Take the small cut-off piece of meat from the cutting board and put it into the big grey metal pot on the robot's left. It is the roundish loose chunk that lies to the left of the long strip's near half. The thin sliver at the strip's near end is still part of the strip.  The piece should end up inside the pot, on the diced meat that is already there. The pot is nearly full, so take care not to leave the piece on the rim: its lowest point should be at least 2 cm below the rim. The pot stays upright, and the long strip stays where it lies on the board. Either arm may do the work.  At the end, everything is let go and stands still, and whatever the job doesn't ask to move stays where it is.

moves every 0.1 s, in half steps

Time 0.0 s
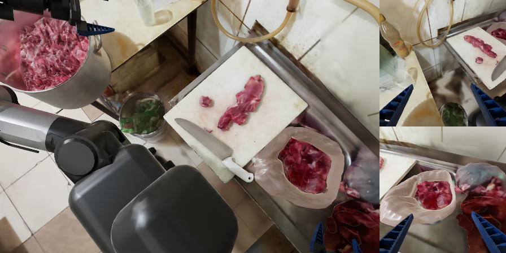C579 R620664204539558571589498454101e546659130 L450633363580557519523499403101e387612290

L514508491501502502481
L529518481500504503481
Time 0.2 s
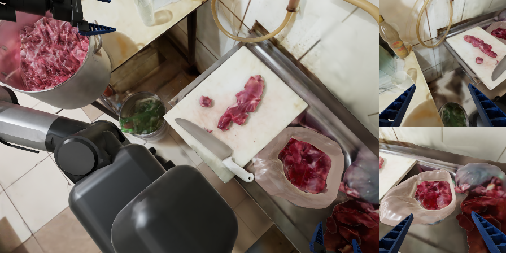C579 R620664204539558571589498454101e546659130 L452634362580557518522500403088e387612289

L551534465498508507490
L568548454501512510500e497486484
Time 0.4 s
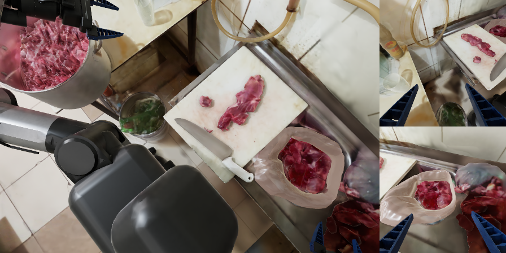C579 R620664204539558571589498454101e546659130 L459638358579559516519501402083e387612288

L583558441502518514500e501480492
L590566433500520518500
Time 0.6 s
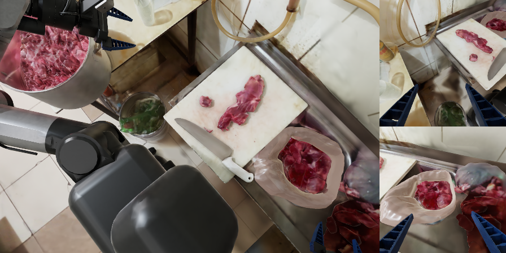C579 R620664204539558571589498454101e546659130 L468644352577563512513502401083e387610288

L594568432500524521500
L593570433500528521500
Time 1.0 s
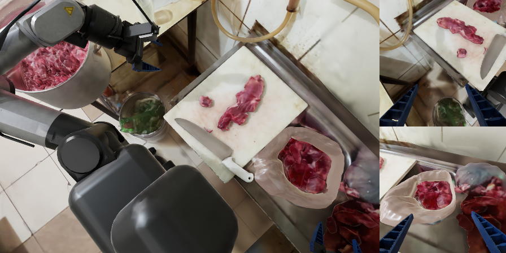C579 R620664204539558571589498454101e546659130 L487658339567574499494503400083e393605298

L591576437502528522500
L588578437502528522500
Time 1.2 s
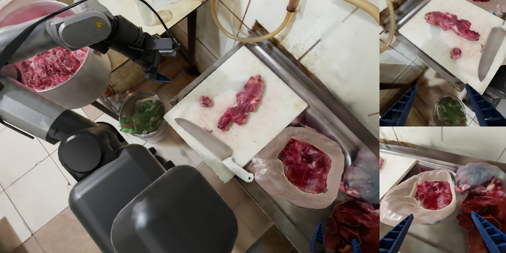C579 R620664204539558571589498454101e546659130 L497666333561579493485503401083e399602306

L586580438501526520500
L586582444500524518500
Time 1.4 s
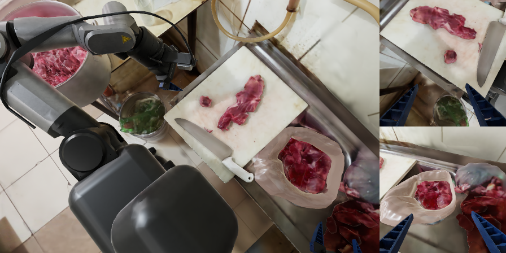C579 R620664204539558571589498454101e546659130 L506674328554583489476503403083e409600315

L571578454499520514500
L556572464499514511500
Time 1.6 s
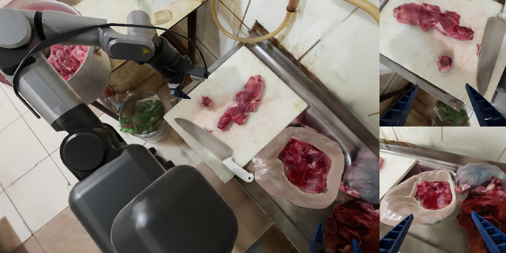C579 R620664204539558571589498454101e546659130 L513681323550585485470501405083e418600323

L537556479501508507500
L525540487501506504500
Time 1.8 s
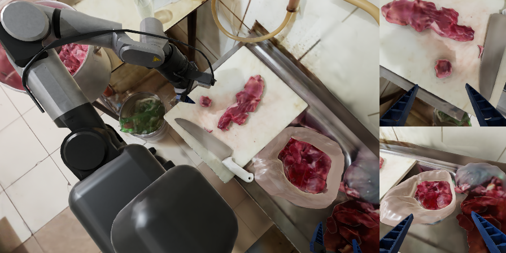C579 R620664204539558571589498454101e546659130 L517686321548587484467501406083e424601326

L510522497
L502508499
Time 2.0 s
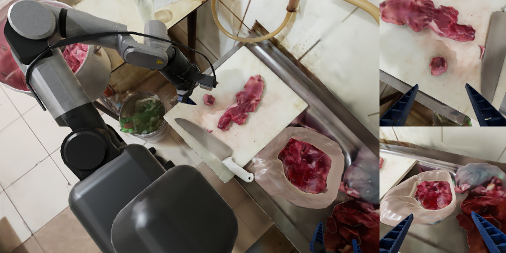C579 R620664204539558571589498454101e546659130 L518688321547587484466501406083e426601327

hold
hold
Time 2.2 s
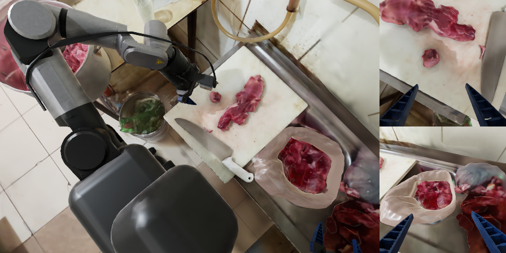C579 R620664204539558571589498454101e546659130 L518688321547587484466501406083e426601327

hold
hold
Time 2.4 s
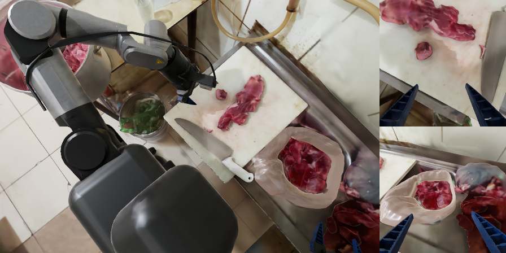C579 R620664204539558571589498454101e546659130 L518688321547587484466501406083e426601327

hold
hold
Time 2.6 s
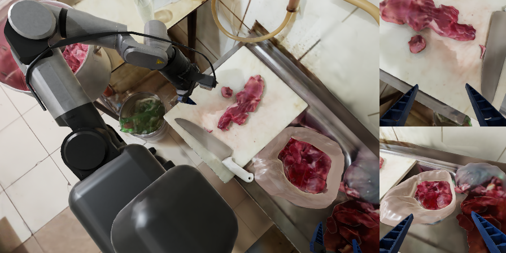C579 R620664204539558571589498454101e546659130 L518688321547587484466501406083e426601327

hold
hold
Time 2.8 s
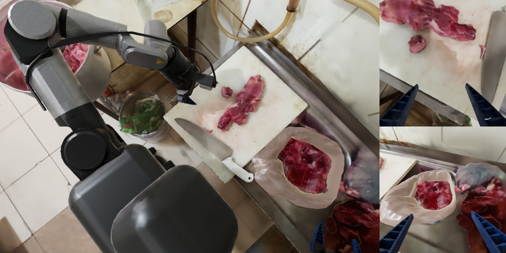C579 R620664204539558571589498454101e546659130 L518688321547587484466501406083e426601327

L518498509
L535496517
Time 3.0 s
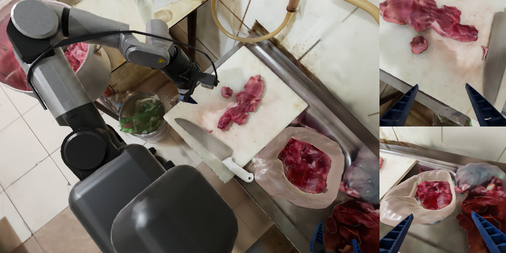C579 R620664204539558571589498454101e546659130 L520688322547587484467500406083e429601328

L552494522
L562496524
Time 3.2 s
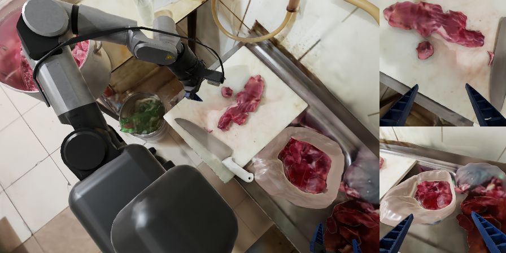C579 R620664204539558571589498454101e546659130 L525688325547587484467500406083e434602330

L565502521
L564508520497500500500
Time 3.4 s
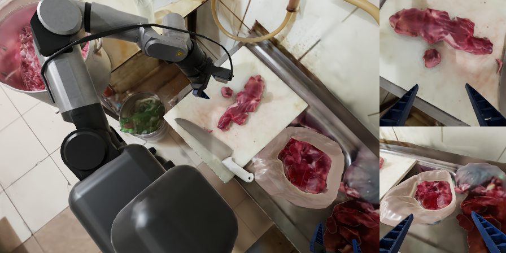C579 R620664204539558571589498454101e546659130 L532689327547587484467500406083e440603332

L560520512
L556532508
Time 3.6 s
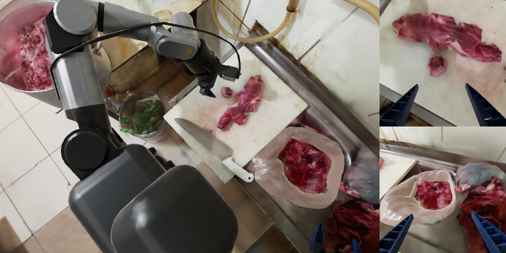C579 R620664204539558571589498454101e546659130 L538691329547587483467500406083e447605333

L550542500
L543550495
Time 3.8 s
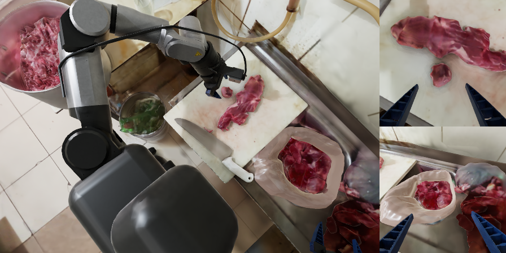C579 R620664204539558571589498454101e546659130 L543696329547587483467500406083e452607334

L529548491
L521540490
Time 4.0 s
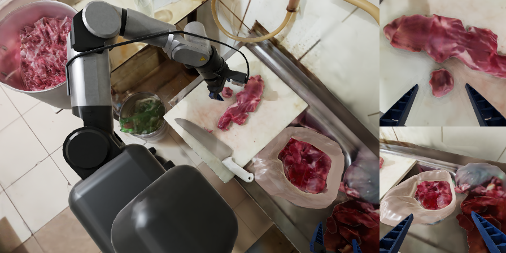C579 R620664204539558571589498454101e546659130 L546700328547587483467500406083e456610334

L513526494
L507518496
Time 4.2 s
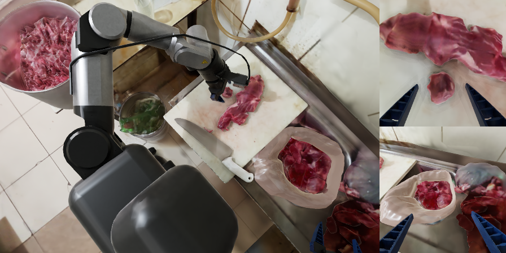C579 R620664204539558571589498454101e546659130 L548703327547587483467499406083e458611334

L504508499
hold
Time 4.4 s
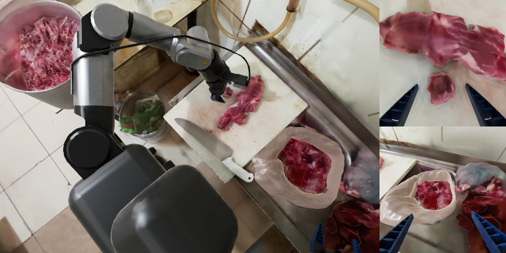C579 R620664204539558571589498454101e546659130 L548704327547587483467499406083e459611334

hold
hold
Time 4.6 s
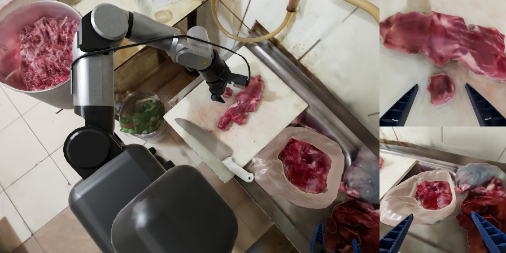C579 R620664204539558571589498454101e546659130 L548704327547587483467499406083e459611334

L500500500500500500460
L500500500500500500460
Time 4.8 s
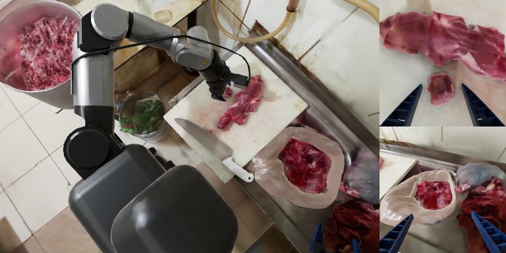C579 R620664204539558571589498454101e546659130 L548704327547587483467499406059e459611334

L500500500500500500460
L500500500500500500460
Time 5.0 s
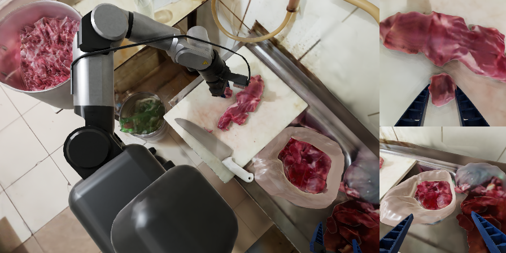C579 R620664204539558571589498454101e546659130 L548704327547587483467499406040e459611334

L500500500500500500461
L500500500500500500462
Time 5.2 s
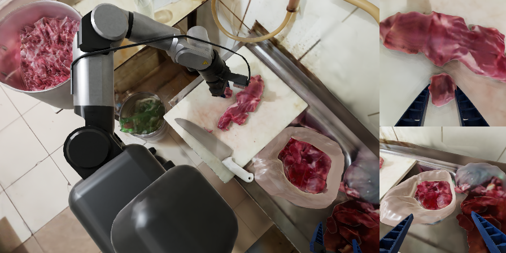C579 R620664204539558571589498454101e546659130 L548704327547587483467499406040e459611334

L500500500500500500462
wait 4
L500484500
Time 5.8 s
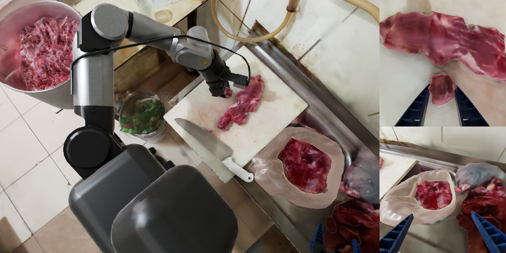C579 R620664204539558571589498454101e546659130 L548703327547587483467499406040e459611334

L500466500
L502434499
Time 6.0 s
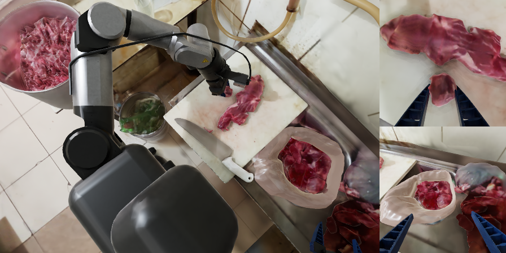C579 R620664204539558571589498454101e546659130 L547699328546587483467499406040e458609334

L503410497
L503382500
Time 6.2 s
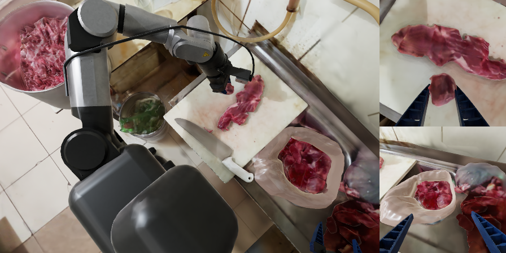C579 R620664204539558571589498454101e546659130 L547690328546587483467499406040e455605333

L497368500
L474370503502492496490
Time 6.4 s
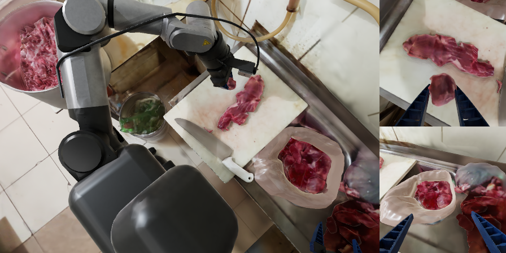C579 R620664204539558571589498454101e546659130 L545677328546587484469499405040e451600332

L450380508502484496490
L415408514502480499490
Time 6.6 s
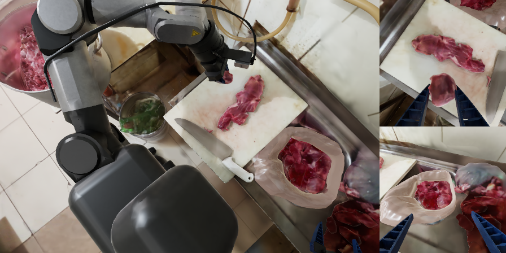C579 R620664204539558571589498454101e546659130 L539666329548587487475499403040e442597329

L395430515502478499490
L382448518502476499490
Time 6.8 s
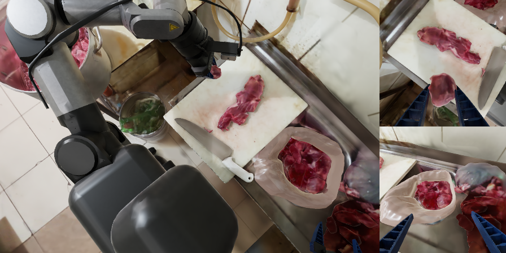C579 R620664204539558571589498454101e546659130 L527660331548587492484499401040e430596326

L379454518502474499490
L376460517502470499490
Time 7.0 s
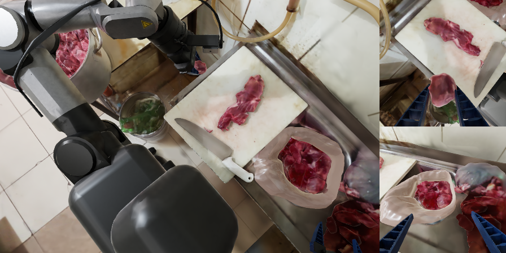C579 R620664204539558571589498454101e546659130 L514656333549587497495499400040e418598321

L378464519502470499490
L376466520502468499490
